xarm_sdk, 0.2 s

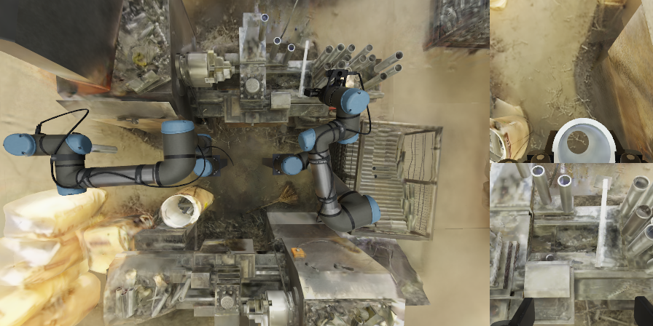R 380 -335 1344, 49 1 -87, 0 -100 -1, 87. L 127 820 1299, 4 24 -97, 98 -19 0, 45. Camera 64 28 2137, -4 -1 -100, -2 -100 1
right.set_servo_cartesian([379.8, -335.2, 1344.2, -179.4, -29.6, -0.2])
right.set_gripper_position(847)
left.set_servo_cartesian([126.6, 819.8, 1299.5, -179.8, -14.3, 78.8])
left.set_gripper_position(433)

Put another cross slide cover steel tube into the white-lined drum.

right.set_gripper_position(848)
left.set_servo_cartesian([40.9, 863.7, 1229.6, -180.1, -13.0, 87.0])
left.set_gripper_position(46)
